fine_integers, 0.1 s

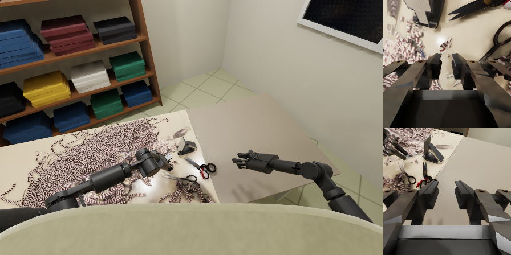R 544 -224 176, 53 49 -70, 67 -74 -1, 31. L 574 146 56, 34 -18 -92, -79 -59 -18, 20. Base. Camera 120 0 943, 64 2 -77, 0 -100 -2
54423,-22435,17638,-24765,-9558,-10473,3143,57403,14595,5602,27289,-14227,6184,2012,0,0,0

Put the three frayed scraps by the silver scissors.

54425,-22411,17627,-24748,-9543,-10493,3170,55006,16731,7780,27276,-14487,5563,2116,0,1,1
